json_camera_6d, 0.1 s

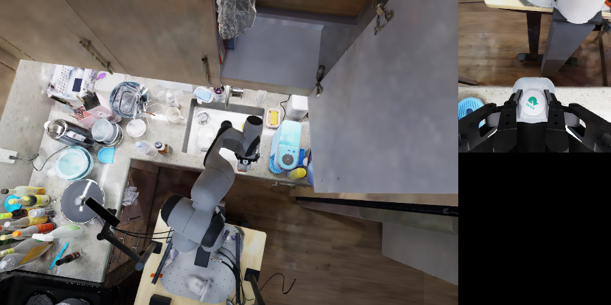R 88 50 1246, -7 58 81, -99 -14 2, 28. Camera 1532, 0 -17 -99
{"arm": {"position": [0.088, 0.050, 1.246], "rotation": [-0.128, 0.805, -0.580, -0.989, -0.143, 0.019], "gripper": 0.028}}

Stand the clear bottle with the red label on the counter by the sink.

{"arm": {"position": [0.087, 0.052, 1.244], "rotation": [-0.127, 0.804, -0.581, -0.990, -0.141, 0.023], "gripper": 0.000}}
